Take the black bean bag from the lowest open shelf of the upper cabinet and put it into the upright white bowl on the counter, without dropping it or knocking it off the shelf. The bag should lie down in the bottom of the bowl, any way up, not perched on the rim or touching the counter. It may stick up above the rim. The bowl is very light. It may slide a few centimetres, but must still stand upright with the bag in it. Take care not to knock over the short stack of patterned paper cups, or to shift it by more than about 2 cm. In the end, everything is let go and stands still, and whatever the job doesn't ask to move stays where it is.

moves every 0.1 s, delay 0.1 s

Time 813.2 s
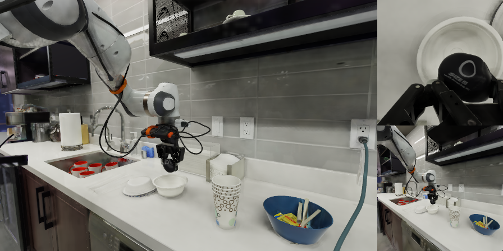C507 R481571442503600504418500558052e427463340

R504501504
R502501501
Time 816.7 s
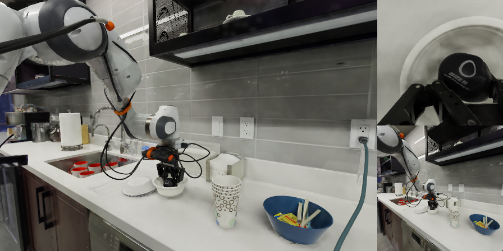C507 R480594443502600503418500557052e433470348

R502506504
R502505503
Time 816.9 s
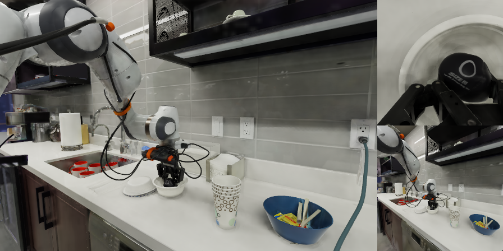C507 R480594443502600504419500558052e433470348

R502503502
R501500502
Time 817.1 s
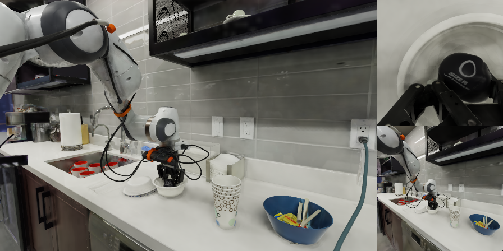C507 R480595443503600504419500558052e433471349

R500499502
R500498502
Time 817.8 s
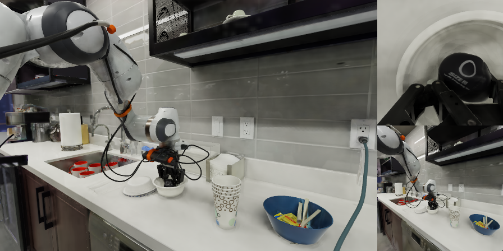C507 R481595444503600504419500559052e433471349

hold
hold
R499500499500500500525
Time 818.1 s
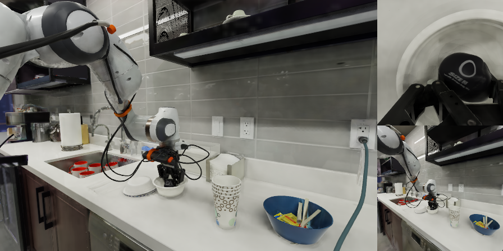C507 R481595444503600504419500559052e433471349

R499500499500500500525
R499500499500500500525
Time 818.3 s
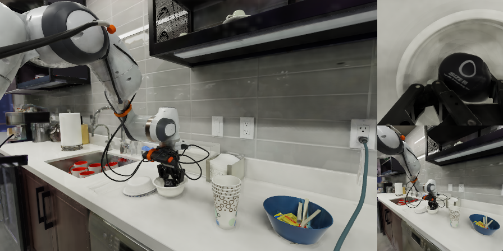C507 R481595444503600504419500559058e433471349

R499499499500500500518
R499493499500500500510
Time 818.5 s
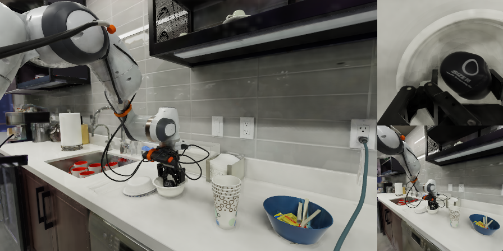C507 R481595444503600504419500559075e433471349

R499486499
R499471499
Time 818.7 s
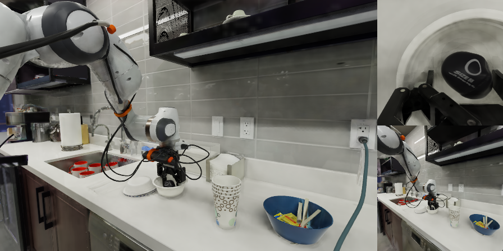C507 R481595444503600505419500559076e433471349

R499457498
R498440497
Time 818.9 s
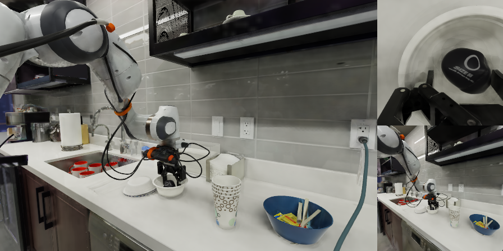C507 R482591444504600504419500559076e432469347

R496429497
R494434496
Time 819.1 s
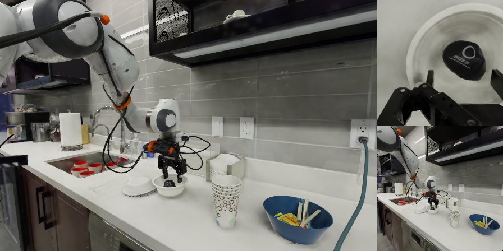C507 R482582445504600504419501559076e430467345

R493444496
R493467496
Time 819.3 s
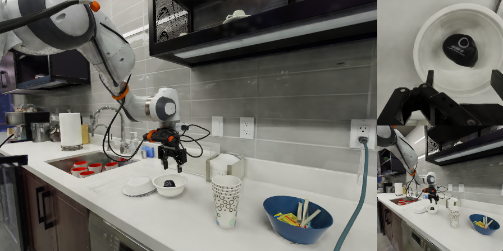C507 R482571444505600504420501560076e428464342

R494485497
R494497498
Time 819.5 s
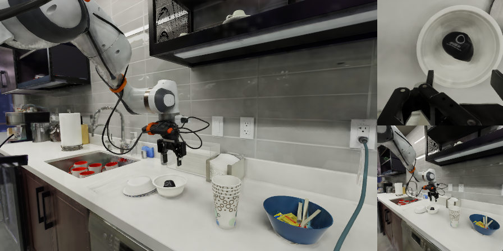C507 R482567444505600504420502560076e427463341

R495501499
R495501499
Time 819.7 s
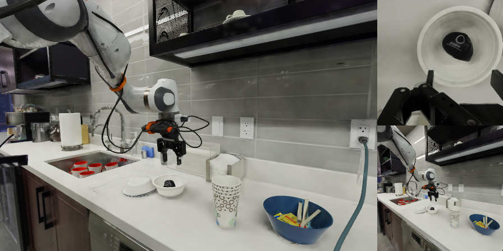C507 R482567444505600504420502560076e427463340

R495501499
R496501499
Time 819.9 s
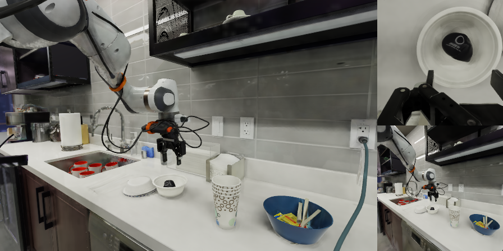C507 R481567444504600504420501560076e427463340

R498501499
hold
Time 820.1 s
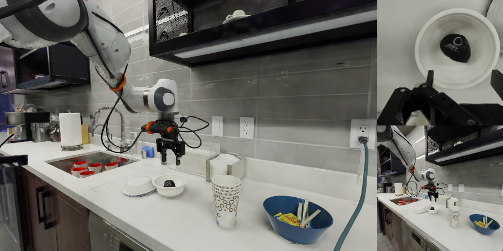C507 R481567444503600504419500559076e427463340

hold
hold
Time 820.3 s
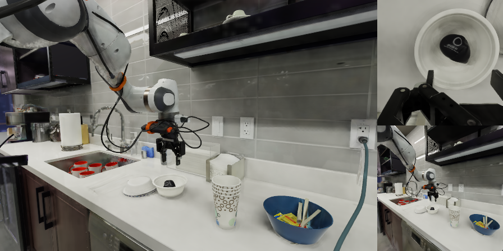C507 R481567444503600504419500559076e427463340

hold
hold
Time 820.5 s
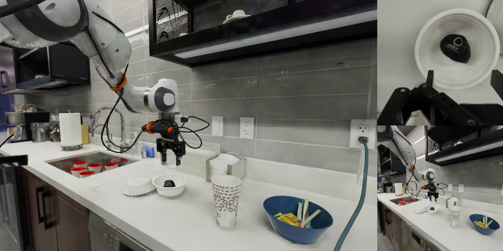C507 R481567444503600504419500559076e427463340

hold
hold
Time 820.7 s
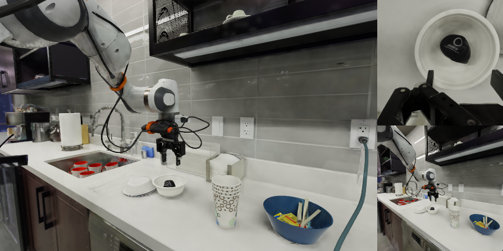C507 R481568444503600504419500558076e427463340

hold
hold
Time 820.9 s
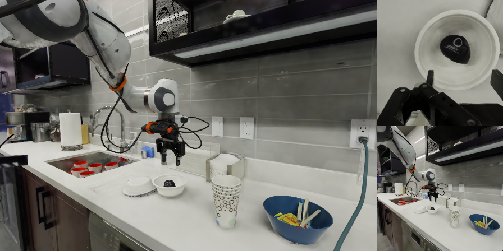C507 R481568444503600504419500558076e427463340

hold
hold
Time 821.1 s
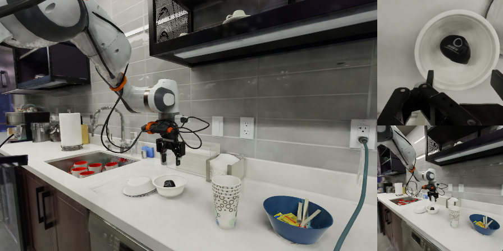C507 R481568444503600504419500558076e427463340

hold
hold
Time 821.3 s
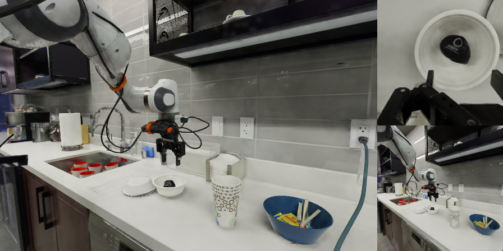C507 R481568444503600504419500558076e427463340

hold
hold
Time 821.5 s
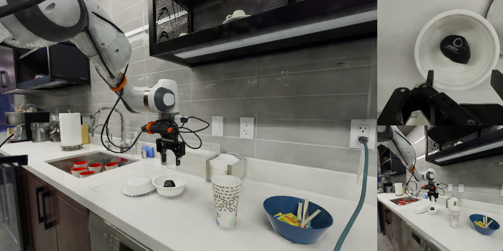C507 R481568444503600504419500558076e427463340

done
